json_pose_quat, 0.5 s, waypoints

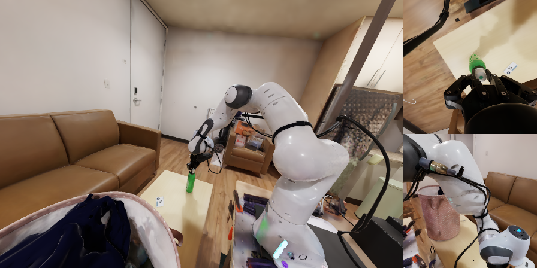R 455 -404 193, 0 0 -100, 38 93 0, 37. Camera 235 406 770, 23 -93 -29, -94 -29 17
{"arm": {"position": [0.455, -0.404, 0.193], "rotation": [0.000, 0.191, 0.982, -0.001], "gripper": 0.037}}

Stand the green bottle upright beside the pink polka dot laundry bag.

{"arm": {"position": [0.446, -0.377, 0.231], "rotation": [-0.005, 0.189, 0.982, -0.001], "gripper": 0.001}}
